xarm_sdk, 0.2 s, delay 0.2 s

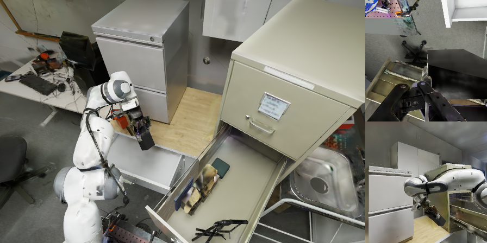R 531 58 294, -38 -52 -77, 93 -21 -32, 53. Camera 96 -345 1110, 58 25 -77, 40 -92 0
arm.set_servo_cartesian([530.5, 58.5, 293.7, -157.6, 33.9, 90.4])
arm.set_gripper_position(548)

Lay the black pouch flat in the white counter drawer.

arm.set_servo_cartesian([543.9, 99.9, 245.4, -157.5, 42.0, 93.9])
arm.set_gripper_position(127)
